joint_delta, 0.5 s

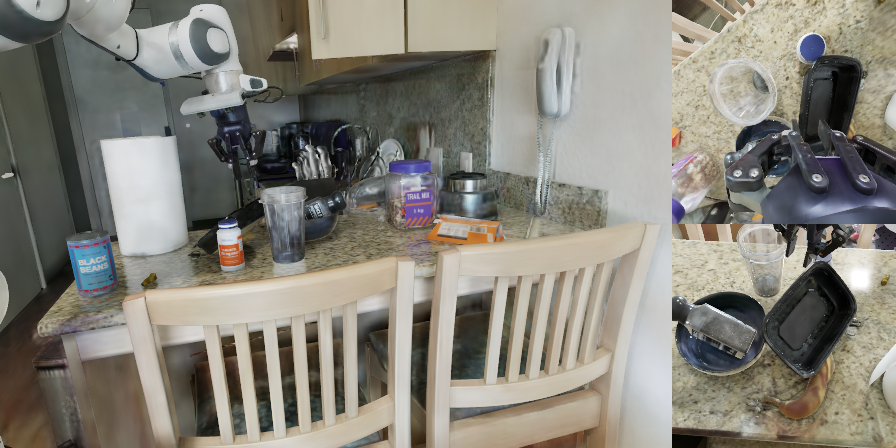R joints 5 14 -1 -89 -5 106 -4, 650 30 194, 6 -10 -99, -15 98 -10, 31. Camera -178 -560 325, 88 39 -26, 39 -92 -5

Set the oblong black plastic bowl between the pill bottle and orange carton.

R504552502568504474513501
